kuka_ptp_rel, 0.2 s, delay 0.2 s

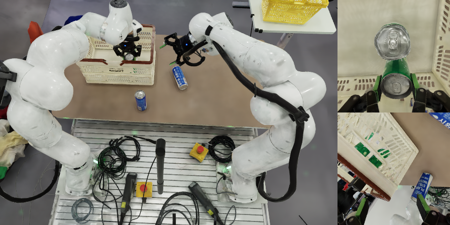R joints 14 1 13 -120 60 127 31, 473 8 217, -7 75 -65, -62 -55 -56, 87. L joints -23 2 0 -119 1 121 -23, 509 197 137, -1 0 -100, 2 -100 0, 54. Camera -268 -20 1130, 43 0 -90, 4 -100 2

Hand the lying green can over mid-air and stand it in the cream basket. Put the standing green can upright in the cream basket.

R: PTP_REL {A1 0.09, A2 -0.09, A3 -0.01, A4 -0.14, A5 -1.35, A6 0.22, A7 -0.14}
R: GRIP(87.6)
L: PTP_REL {A1 0.00, A2 0.30, A3 0.00, A4 -0.44, A5 0.00, A6 0.72, A7 -0.01}
L: GRIP(13.7)
